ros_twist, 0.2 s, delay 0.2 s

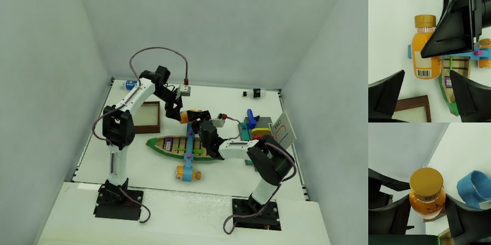R 378 7 164, 96 23 -19, -10 -35 -93, 60. L 382 64 191, -7 -77 -63, -99 -1 12, 87. Camera -195 21 944, 56 2 -83, 7 -100 2

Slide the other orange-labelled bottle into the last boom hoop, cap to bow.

right_twist: {linear: {x: 0.000, y: 0.000, z: 0.000}, angular: {x: 0.00, y: 0.00, z: 0.00}}
right_gripper: {position: 0.020}
left_twist: {linear: {x: -0.005, y: -0.010, z: -0.061}, angular: {x: 0.05, y: 0.00, z: 0.03}}
left_gripper: {position: 0.088}
